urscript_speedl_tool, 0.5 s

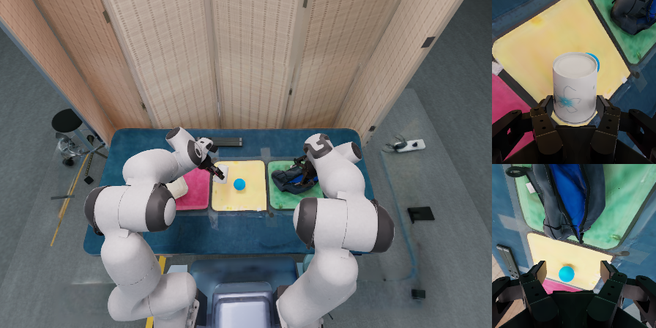R 236 1082 606, -53 84 15, 15 26 -95, 70. L -130 1116 629, 45 89 -6, 71 -40 -59, 57. Camera 1251, 1 85 53, 100 -1 0

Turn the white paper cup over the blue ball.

speedl(in_tool([0.000, 0.000, 0.000, 0.00, 0.00, 0.00]), a=5) # right
rq_move(44) # right
speedl(in_tool([0.026, 0.027, 0.037, -0.12, 0.37, 0.57]), a=5) # left
rq_move(83) # left
